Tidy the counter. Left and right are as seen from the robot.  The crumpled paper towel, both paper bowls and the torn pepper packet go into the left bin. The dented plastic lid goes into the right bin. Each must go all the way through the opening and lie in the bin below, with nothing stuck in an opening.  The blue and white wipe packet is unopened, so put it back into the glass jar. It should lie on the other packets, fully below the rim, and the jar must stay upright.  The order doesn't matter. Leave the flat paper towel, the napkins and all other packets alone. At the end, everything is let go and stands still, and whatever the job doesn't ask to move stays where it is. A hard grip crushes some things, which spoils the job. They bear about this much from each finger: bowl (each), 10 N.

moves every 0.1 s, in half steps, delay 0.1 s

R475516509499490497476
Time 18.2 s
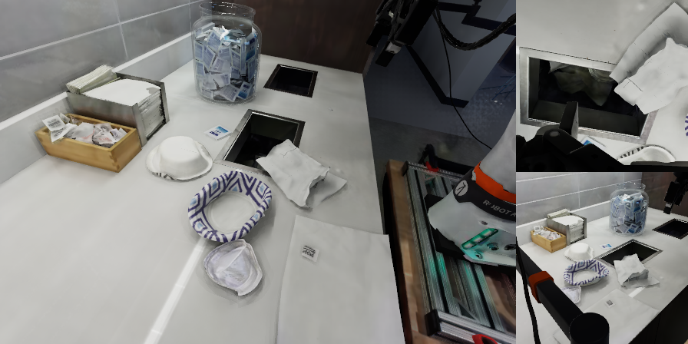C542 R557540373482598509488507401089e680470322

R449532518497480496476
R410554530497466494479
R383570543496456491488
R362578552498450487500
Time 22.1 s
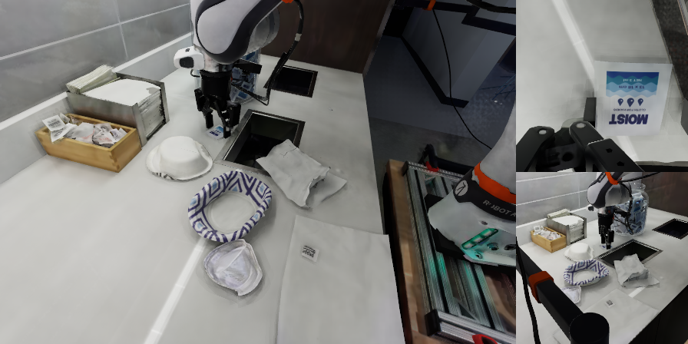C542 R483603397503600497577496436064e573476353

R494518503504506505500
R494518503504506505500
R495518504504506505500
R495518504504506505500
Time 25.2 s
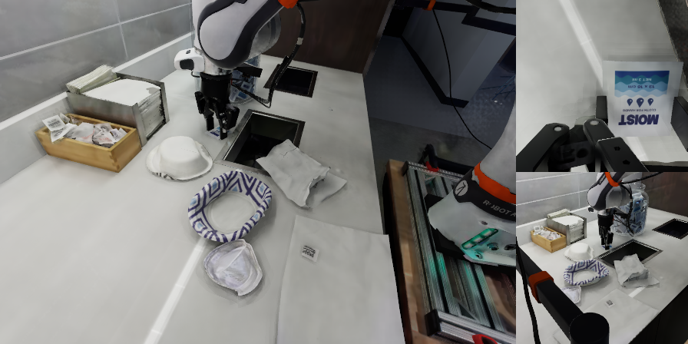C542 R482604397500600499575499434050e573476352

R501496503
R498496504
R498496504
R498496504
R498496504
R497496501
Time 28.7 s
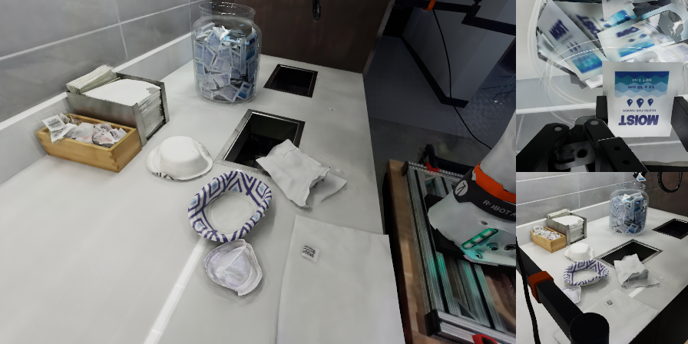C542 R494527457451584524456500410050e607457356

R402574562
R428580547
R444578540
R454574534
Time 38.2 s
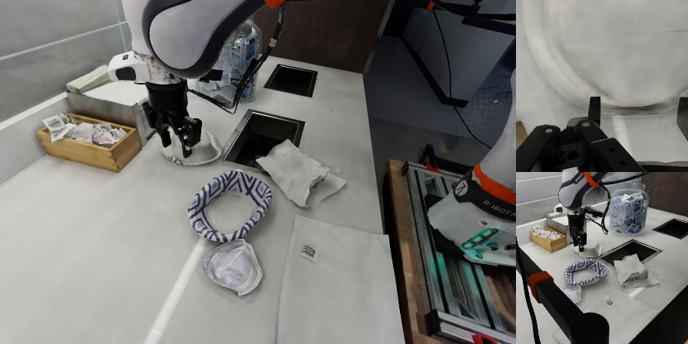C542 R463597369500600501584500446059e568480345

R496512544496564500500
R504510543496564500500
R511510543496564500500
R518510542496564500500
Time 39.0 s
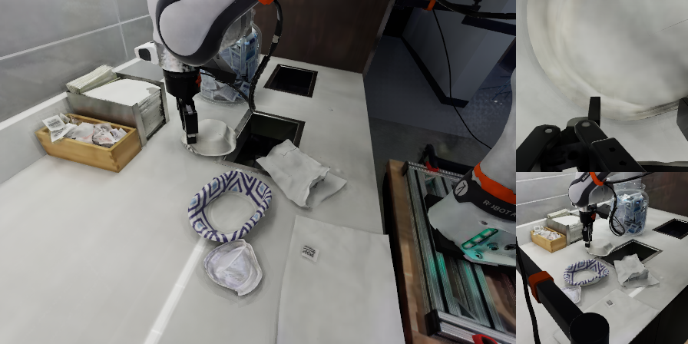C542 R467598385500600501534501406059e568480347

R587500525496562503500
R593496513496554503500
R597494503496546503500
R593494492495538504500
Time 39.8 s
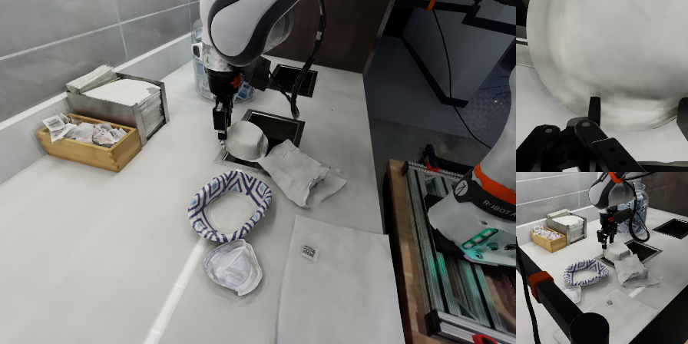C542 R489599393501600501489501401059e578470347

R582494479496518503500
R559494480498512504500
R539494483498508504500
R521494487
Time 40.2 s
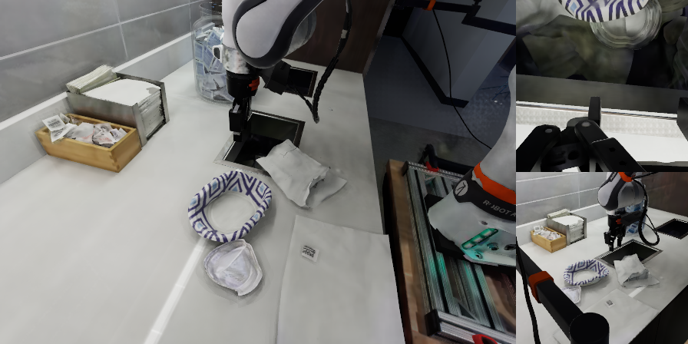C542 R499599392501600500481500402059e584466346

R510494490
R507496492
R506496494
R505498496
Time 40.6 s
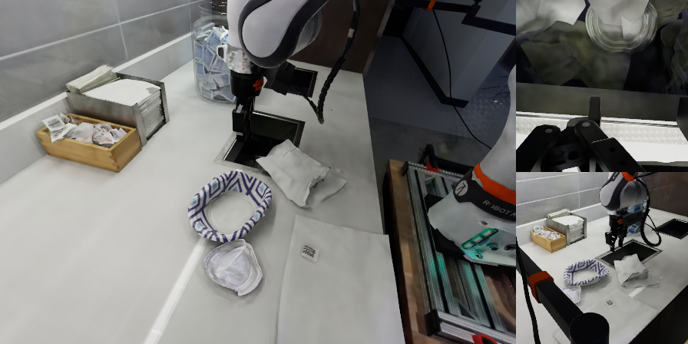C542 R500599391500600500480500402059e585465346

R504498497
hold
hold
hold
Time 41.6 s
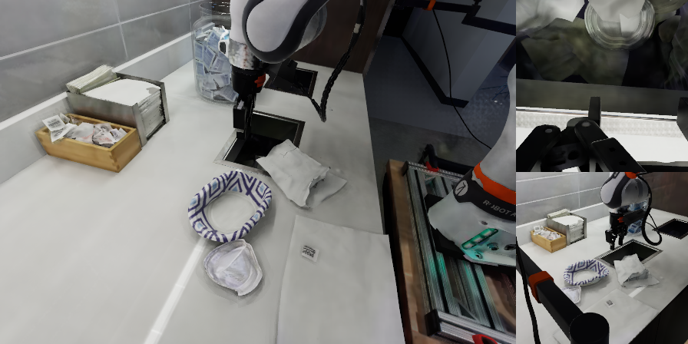C542 R500595390498600500480500402058e589463346

R521382409499456497488
R530414371500436496500
R539458341500420496500
R545488331501412494500
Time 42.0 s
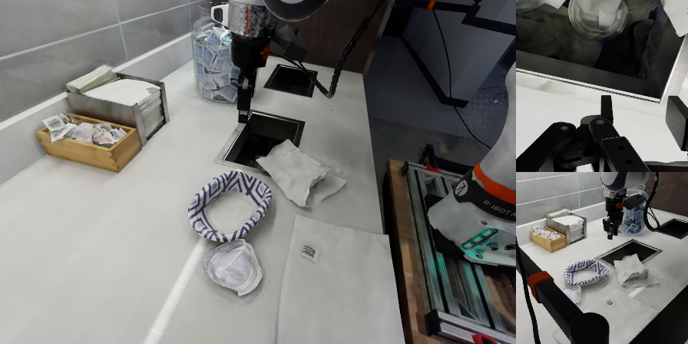C542 R500578377497600499500499400044e601457344

R546500334501410494500
R543500339502408496500
R538496345501408498500
R534494347503408499500
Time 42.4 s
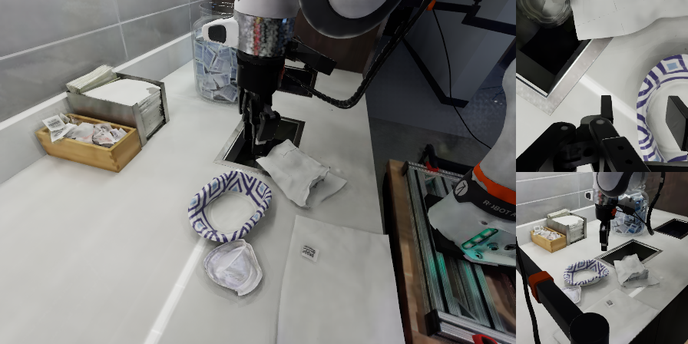C542 R505578349500600498543498410044e609454341

R530498350502408501500
R529504352504408502500
R520532397504432502500
R510558441504454502500
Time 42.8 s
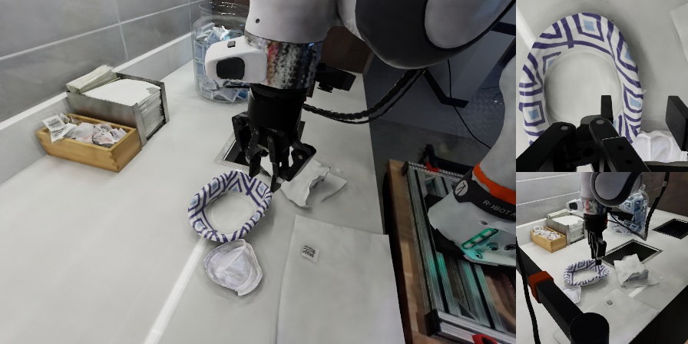C542 R511579324501600498577498436044e612453338

R501552487504474502500
R492540510503484499500
R487522511503490499500
R484510512503492499500
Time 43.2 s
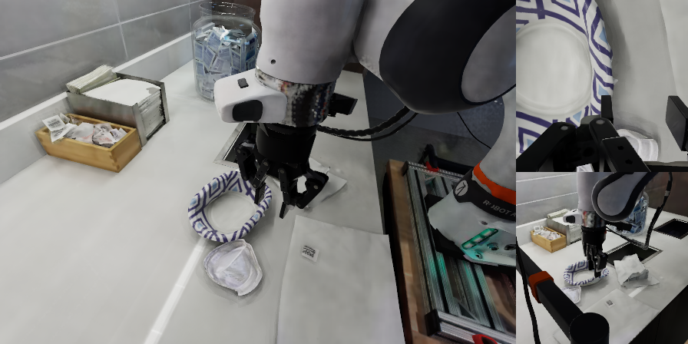C542 R513585318500600498585499447044e611453336

R484506512502494501500
R484504512
R485504510
R488504505
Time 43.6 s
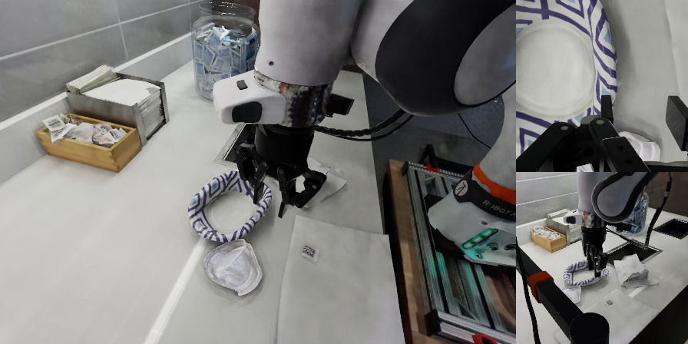C542 R513585319500600498585499448044e610453336

R490504501
R492502498
R497500496
hold
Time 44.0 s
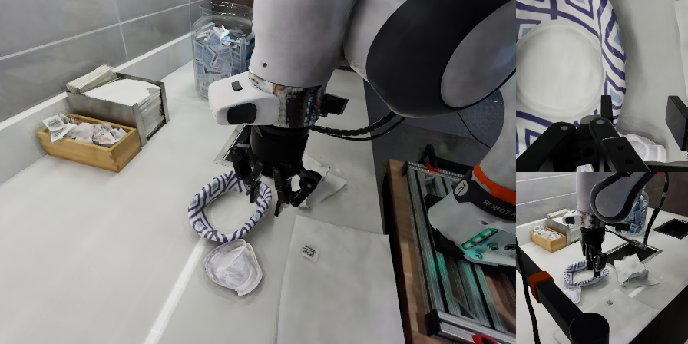C542 R511586320500600499586499449044e609454335

hold
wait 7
R495512513501504498500
R488526525
R489546524
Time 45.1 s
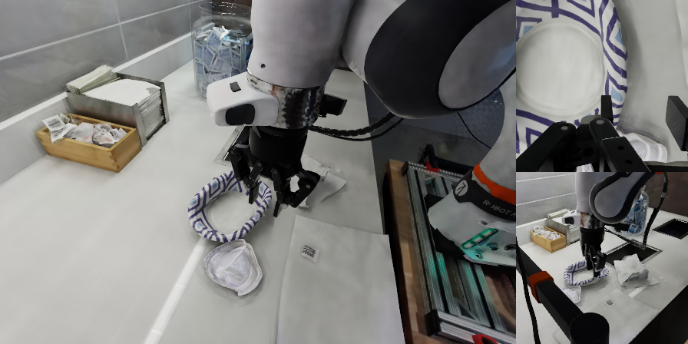C542 R511586320500600499586499449044e608454335

R489564517
R489574508
R492576502
R494558499
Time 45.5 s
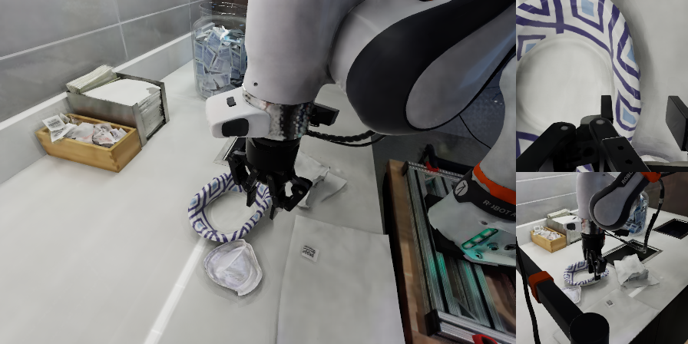C542 R510593323501600500585499447044e603456334

R494536499
R495518497497500501475
R495506497496500503475
R472504517496494503478
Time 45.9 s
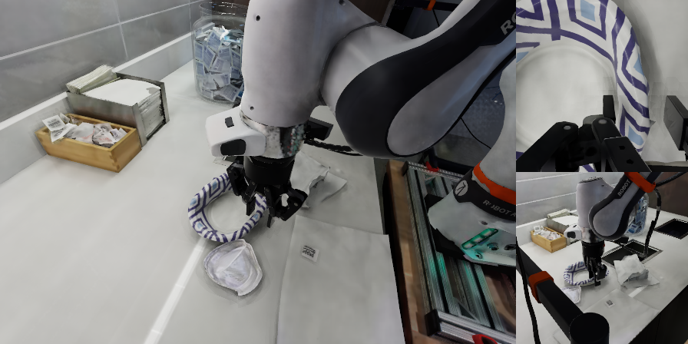C542 R510598323502600501585499447036e599457333

R452504537496490503487
R437506561497486501500
R430510578498484499500
R434514587499482497500
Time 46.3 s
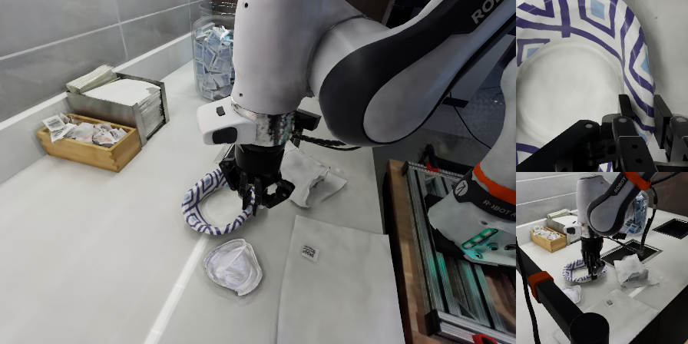C542 R505597329499600500588501452019e597458335

R439514590498480495500
R447514592498480495500
R453512593497480494500
R463512596497482494500
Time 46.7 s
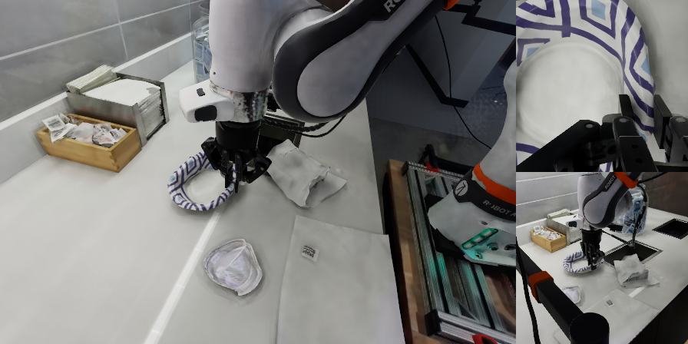C542 R496597343498600501592502461019e591461337

R469510597497482494500
R478510598498480495500
R484510599498480495500
R495512600497480494500
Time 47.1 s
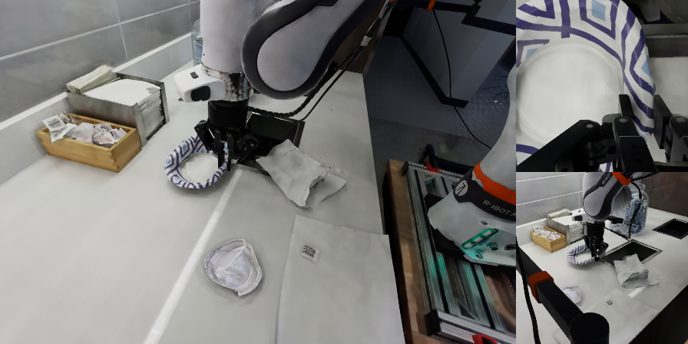C542 R491597359498600501595502470019e587463341

R502512599497482494500
R511512600496482495500
R519512597496482495500
R533512594496480495500
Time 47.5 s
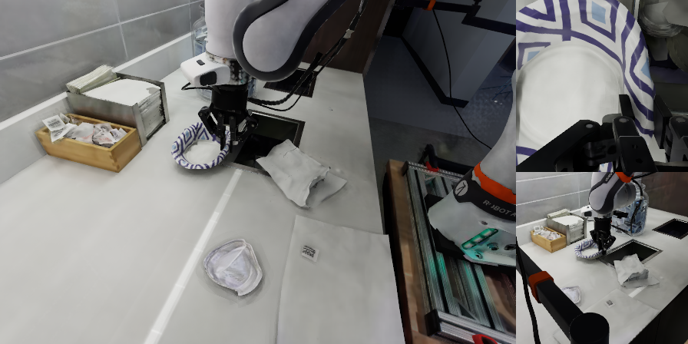C542 R491597375499600501598502479019e586464346

R543510588496480495500
R560510578496484495500
R574510568496490495500
R595508548496494495500
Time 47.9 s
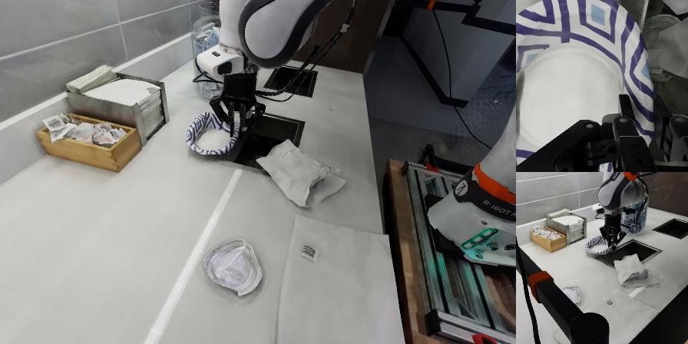C542 R496598390499600501599501487019e587464350

R611506531496496495500
R625506509
R632506497
R629504482
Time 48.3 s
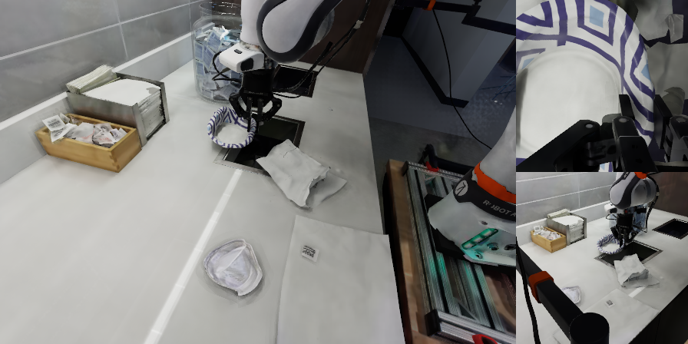C542 R509598397501600500599499489019e592462352

R620500473
R587496475499498502522
R556492481501498503522
R529490489501498503519
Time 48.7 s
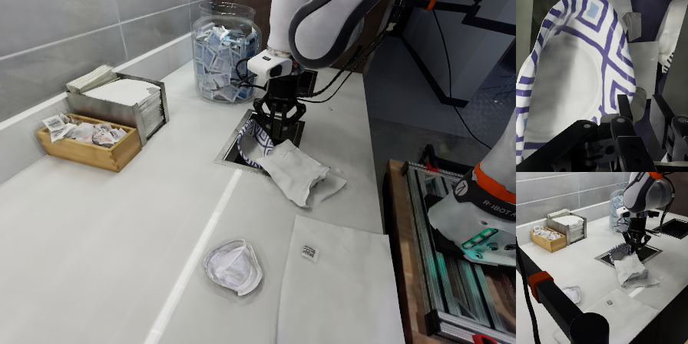C542 R523600395502600499599497489026e599458351

R516492495501498503510
R513494498
R512496500
R510496499
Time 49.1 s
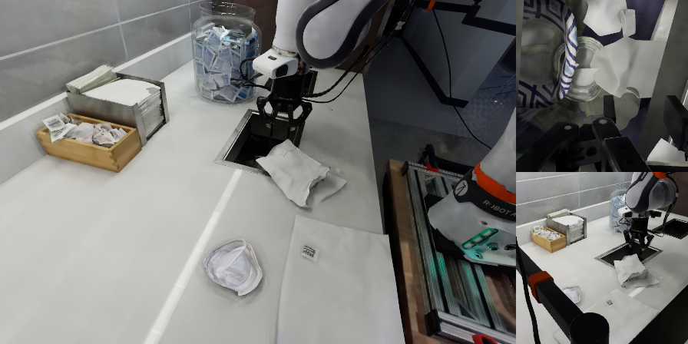C542 R525599394502600499599498489041e602457350

R507496499
R503496499
hold
hold
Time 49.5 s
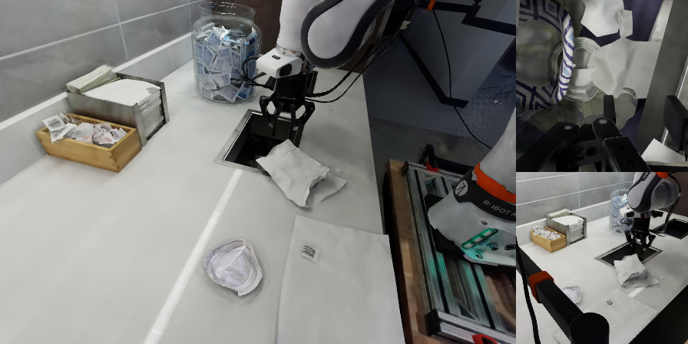C542 R526598394501600499599499489041e603456350

hold
hold
hold
hold
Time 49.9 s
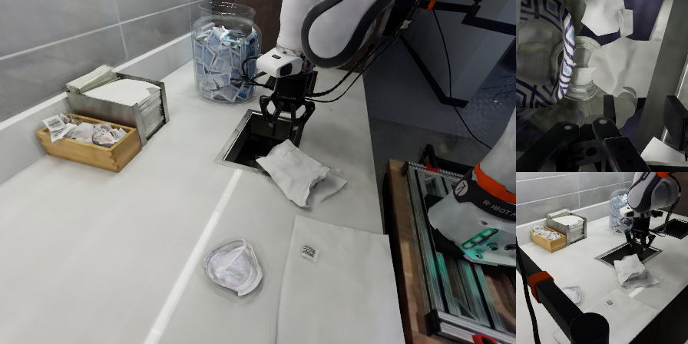C542 R526598394501600499599499490041e604456350

hold
R499470502
R500436500
R503402470500520500500
R507380438498540499500
R512400395498566499500
R521432363498582499500
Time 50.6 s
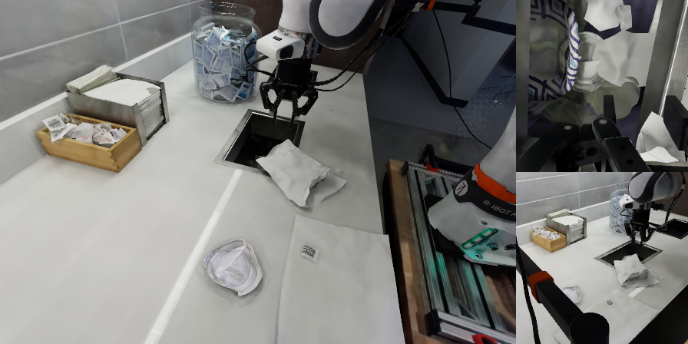C542 R525587390500600500598500480041e612454347

R529468344499592497500
R534488343498596495500
R534496347498598495500
R531496353500600496500
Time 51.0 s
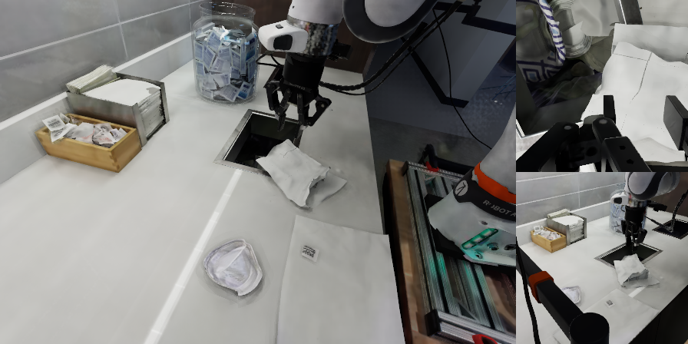C542 R526582368499600499580500440041e622451342

R529494352499602497500
R527492351498602499500
R526492350498602499500
R526492350498602499500
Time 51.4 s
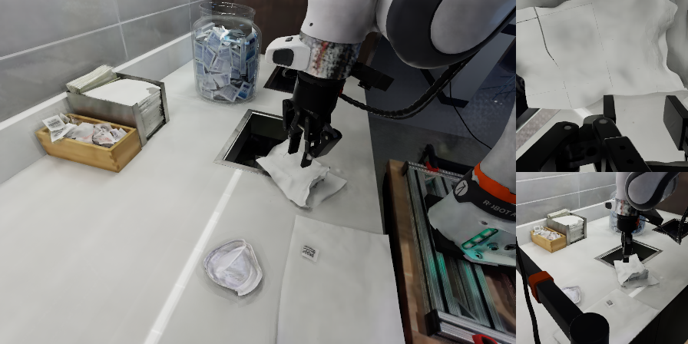C542 R529582346500600500543500410041e628451337

R523492351498604499500
R523494351496604498500
R522512357496600498500
R522532364497594496500
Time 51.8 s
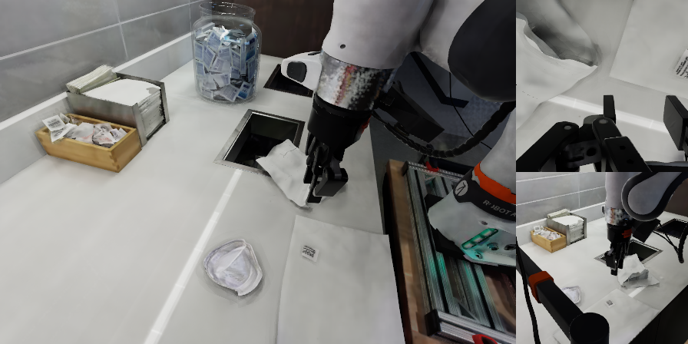C542 R531581323498600500495500400041e630451332

R515558406497568496500
R507582442496542498500
R501570473496524495500
R499550490496514495500
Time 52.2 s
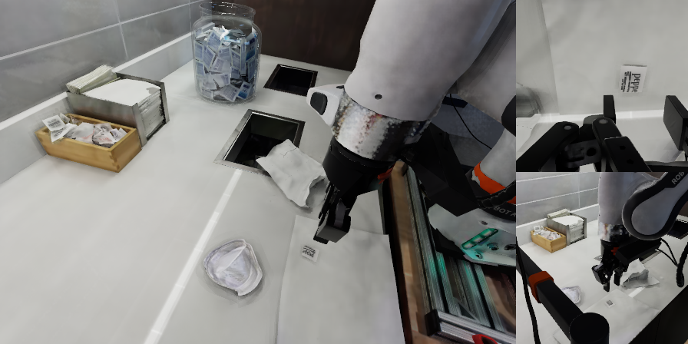C542 R534587310498600501465500406041e628451330

R493528496497510496500
R491512495499508497500
R494506494501506498500
R494504494
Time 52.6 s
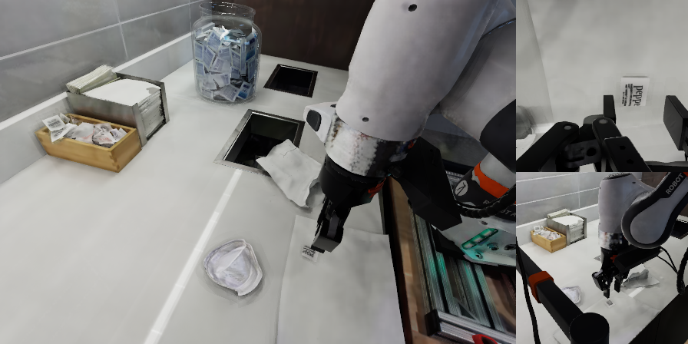C542 R534592309499600499462499407041e623452330

R492504493
R494502494
R495502497
hold
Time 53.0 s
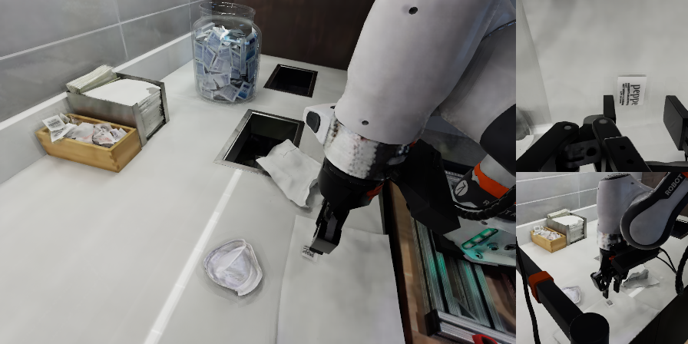C542 R533592309499600500460500408041e622452330

hold
hold
hold
hold
